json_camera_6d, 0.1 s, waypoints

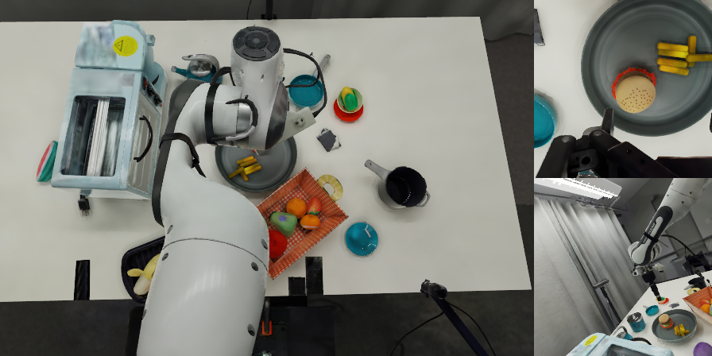R -18 -124 769, -1 21 98, -87 49 -11, 87. Camera 920, 1 -20 -98
{"arm": {"position": [-0.018, -0.124, 0.769], "rotation": [0.499, 0.849, -0.173, -0.866, 0.487, -0.111], "gripper": 0.087}}

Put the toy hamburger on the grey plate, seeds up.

{"done": true}
